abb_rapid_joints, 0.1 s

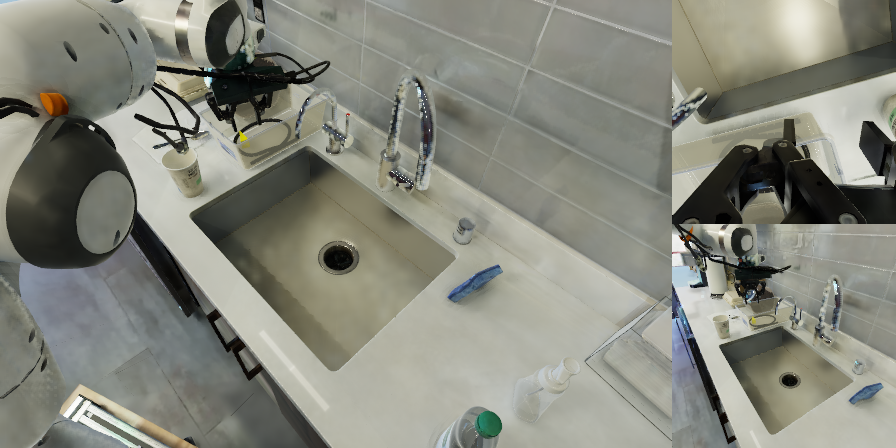R joints 5 17 7 -92 0 117 -35, 668 140 227, 11 8 -99, -72 69 -3, 53. Camera 71 -327 762, 58 24 -77, 39 -92 0
MoveAbsJ [4.6,16.6,7.3,-92.2,0.4,116.6,-35.5], vmax, fine, tool0;
g_MoveTo 52.7;

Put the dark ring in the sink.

MoveAbsJ [4.9,23.7,9.1,-82.7,2.0,116.1,-40.5], vmax, fine, tool0;
g_MoveTo 52.4;
